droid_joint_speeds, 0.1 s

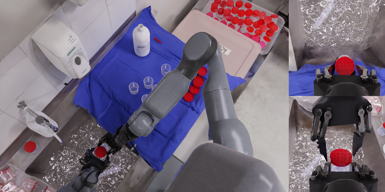R joints 36 43 -99 123 59 -25 7, 403 11 342, 34 54 -77, 93 -9 35, 46. L joints -68 -77 133 -123 90 5 8, 393 23 372, 27 -44 -85, 96 14 23, 65. Camera 148 26 1498, 21 -28 -94, -80 -60 0

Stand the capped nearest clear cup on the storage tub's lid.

[0.00, 0.00, 0.00, 0.00, 0.00, 0.00, 0.00, 0.51, -0.44, 0.19, 0.10, -0.28, 0.03, -0.03, -0.20, 0.26]
